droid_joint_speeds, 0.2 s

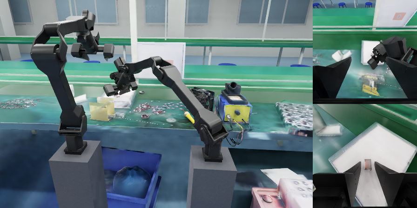R joints 44 148 129 -28 0 0, 470 209 54, 49 47 -73, 69 -72 0, 33. L joints 2 70 73 -45 0 1, 352 261 273, 74 3 -67, 3 -100 -1, 86. Camera -655 -105 462, 92 8 -38, 8 -100 0

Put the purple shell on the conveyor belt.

[0.00, -0.03, 0.06, -0.09, 0.00, 0.00, 0.62, 0.00, 0.00, 0.00, 0.00, 0.00, 0.00, 0.00]
